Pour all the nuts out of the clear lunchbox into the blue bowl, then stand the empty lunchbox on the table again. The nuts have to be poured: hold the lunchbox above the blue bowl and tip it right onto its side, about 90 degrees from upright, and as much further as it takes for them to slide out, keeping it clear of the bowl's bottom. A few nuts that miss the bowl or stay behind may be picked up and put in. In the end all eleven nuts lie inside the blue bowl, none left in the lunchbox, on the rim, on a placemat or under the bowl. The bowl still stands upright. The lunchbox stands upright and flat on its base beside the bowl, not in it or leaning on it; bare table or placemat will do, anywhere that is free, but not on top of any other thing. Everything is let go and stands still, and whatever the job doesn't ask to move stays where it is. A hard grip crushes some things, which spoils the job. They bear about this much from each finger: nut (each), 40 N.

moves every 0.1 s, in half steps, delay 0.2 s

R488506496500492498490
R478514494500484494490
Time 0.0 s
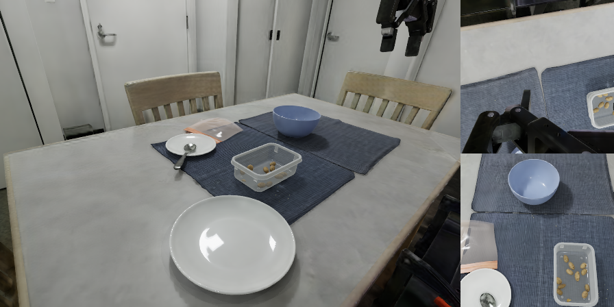C528 R581515382500598480413490451088e632405296

R460524488500468490482
R446534486500458484490
R440538490502450482482
R438542494502448480490
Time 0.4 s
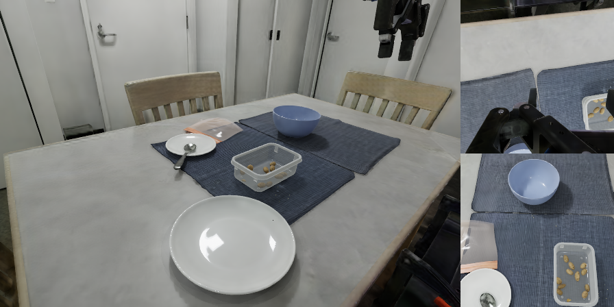C528 R578516379504598479417491444072e630404297

R440542498502446480481
R442542502502446480490
R442540504502446482491
R442540504502446482500
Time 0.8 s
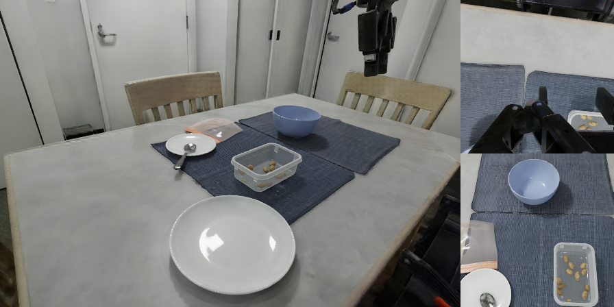C528 R568522375518597482433498425053e623404303

R444538502502446482500
R444538502502444482500
R444538502502444482500
R446540504502446482500
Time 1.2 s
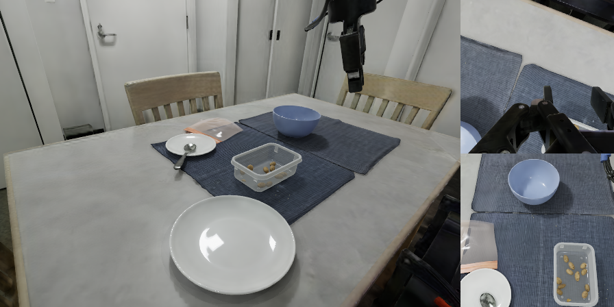C528 R560528373531594488455504411048e615405309

R446540504502446482500
R446540504502446484500
R448540504500446484500
R448540504500446482500
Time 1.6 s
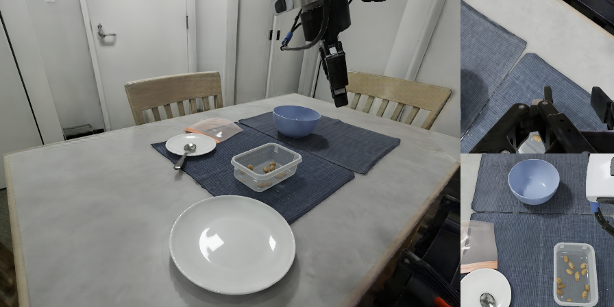C528 R552534371541591499481507402048e607407313

R450538504500446482500
R450540504500446482500
R452538502500446482500
R452538504500446482500
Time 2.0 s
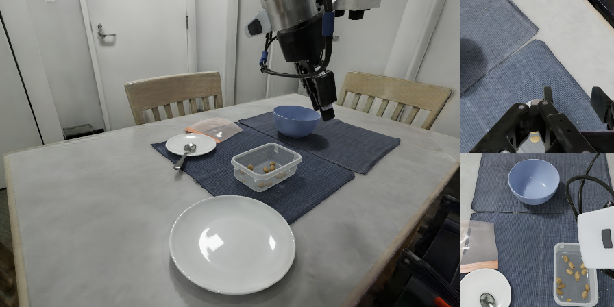C528 R546540369548587511508507401048e599410316

R454538504500446482500
R456536504500448484500
R466526506500460488500
R470522506500466490500
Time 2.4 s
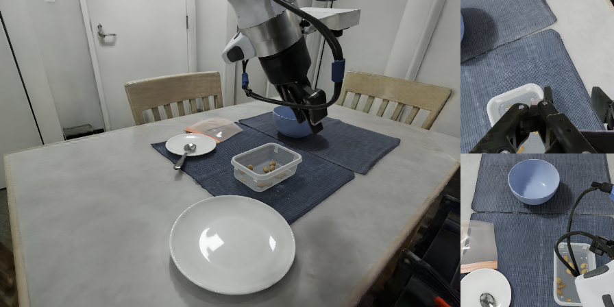C528 R540546368551583524535505406048e591413318

R472518508502468492500
R474516508502470492500
R476516506500472494500
R480512506500480496500
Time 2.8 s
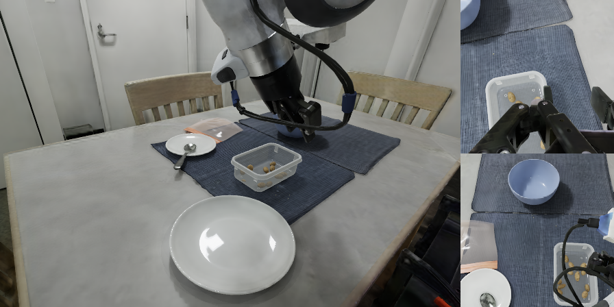C528 R536550368551580532550503413048e587416319

R482510508500480496500
R482510508500480496500
R480512506500478494500
R480512504500480496500
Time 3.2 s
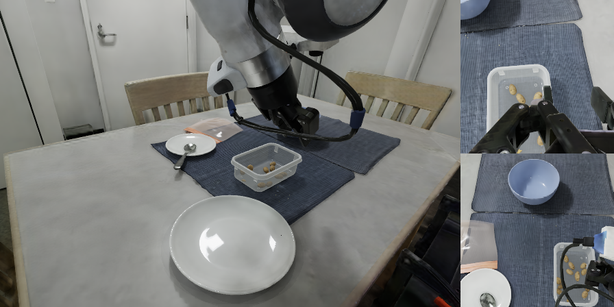C528 R534552367550578537558501419048e585417319

R484508504500486498500
R486504506500490498500
R488500508502492500500
R490498510502494500500
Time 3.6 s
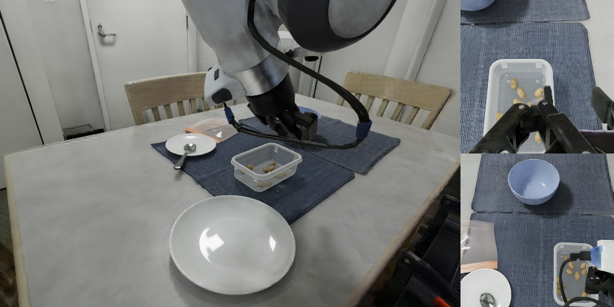C528 R533554367550577540563499423048e583418319

R492498508
R492500506
R494500504
hold
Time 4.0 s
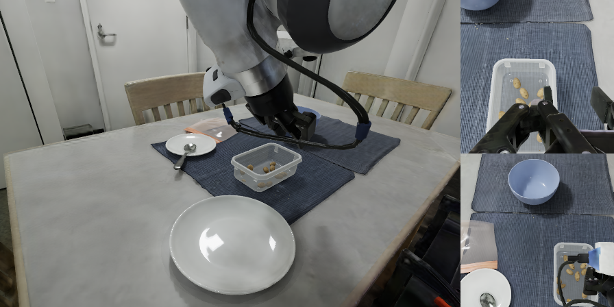C528 R532553368549577542565500424048e583418319

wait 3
R496512496
R490526492
R488554492
R488578492
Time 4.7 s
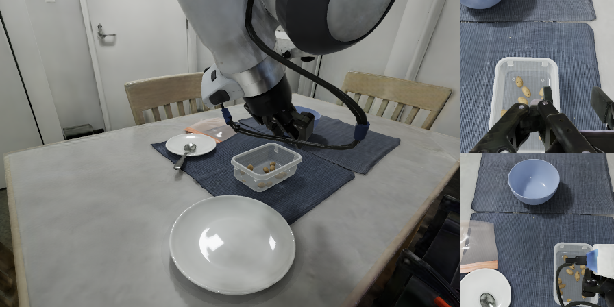C528 R531554368548577542566500425048e582419320

R492570494
R494572498
R496570502
R496558504
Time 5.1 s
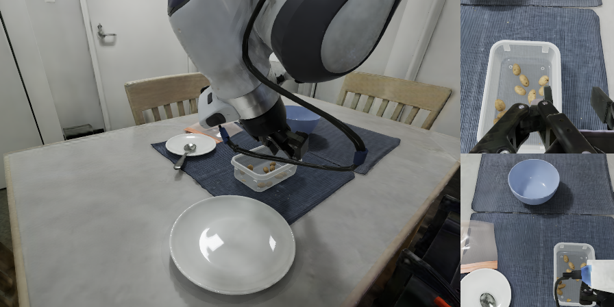C528 R530563366548577542567498426048e577423322

R498550506
R498530506
R498516506
R500504506
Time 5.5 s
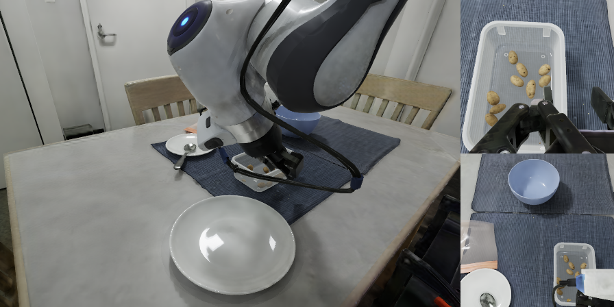C528 R530572366549577542567498426048e573428325

R500498506
R502498506504502502460
R502498506504502502460
R504498504504502502460
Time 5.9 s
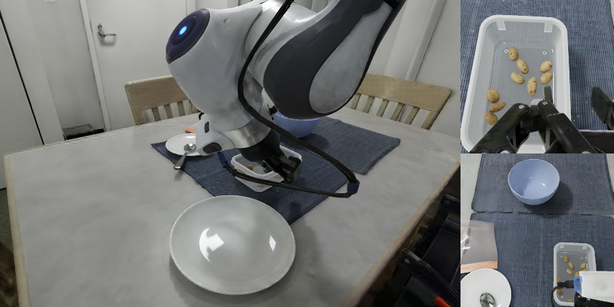C528 R529573366549577542567498426047e571429325

R504498502502502502464
R504498500500502502473
R504498498500500500482
R504498498500500500491
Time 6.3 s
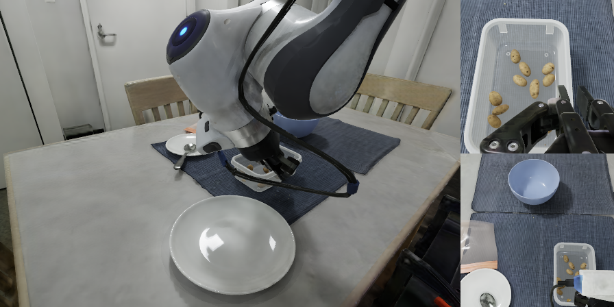C528 R529573367548577542566500425013e571429325

R504498498500500500495
R504498498500500500495
R504498498500500500495
R504498498
R504498498
R504498498
hold
R500478500
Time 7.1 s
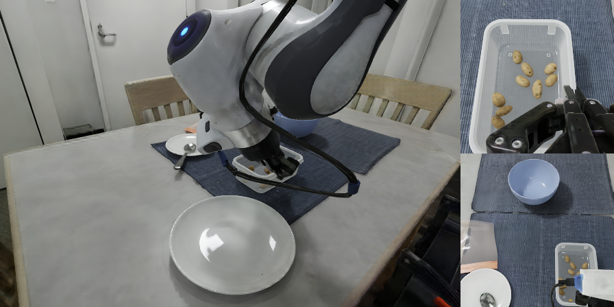C528 R530573367548577542566500425005e571429325

R500458502
R500418518
R504386532
R508372562492506504495
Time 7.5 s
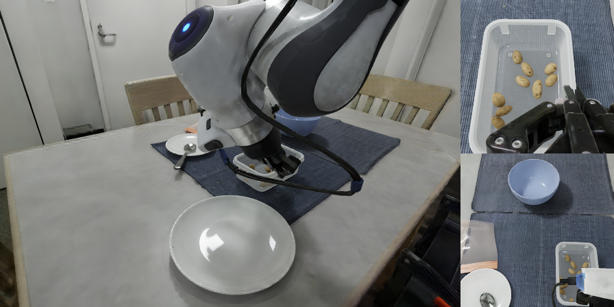C528 R529571367548577543566501425005e573427324

R513374582484514510495
R517398592480518514495
R517424592478520516495
R507448584478520516495
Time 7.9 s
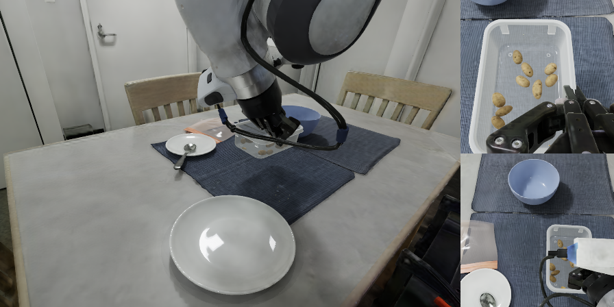C528 R529555376545579541564503423005e581420323

R498472554482514512495
R490482554484512512495
R486484560484512514495
R485482576482514516495
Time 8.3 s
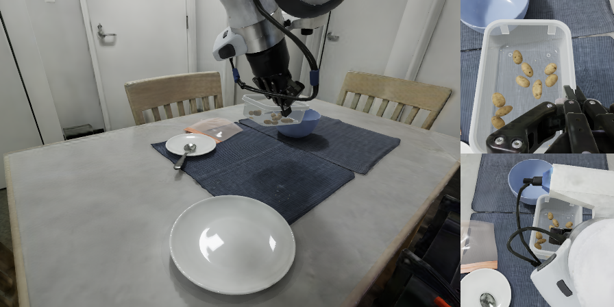C528 R532546390543584532556503417005e589417325

R488486564484510512495
R487490570484510514495
R486496566484510514495
R482500566484510514495
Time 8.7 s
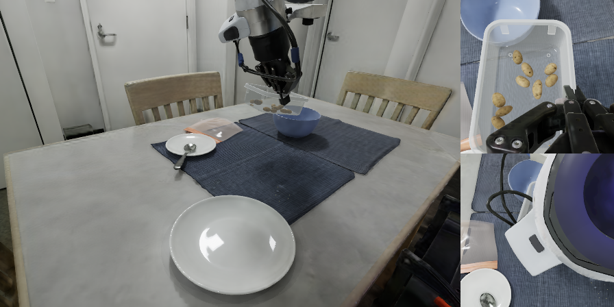C528 R533542400539588526551503414005e591417327

R482502564484510514495
R480508550486506512495
R480510542486504510495
R480512534488502510495
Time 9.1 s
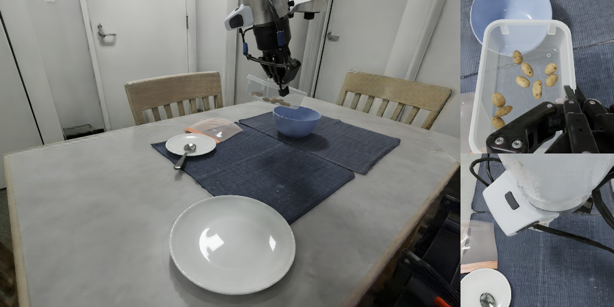C528 R534540409535591521546503411005e592418331

R480510532488502508495
R482510530488500508495
R482510528488500508495
R482510526490500508495
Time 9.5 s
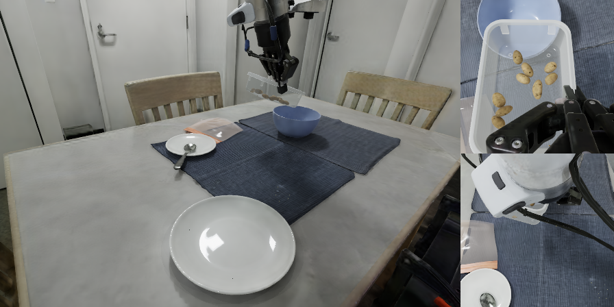C528 R534540413532593519545503410005e592419333

R484510526490500508495
R484510522490500508495
R484512518490500506495
R482512512490500506495
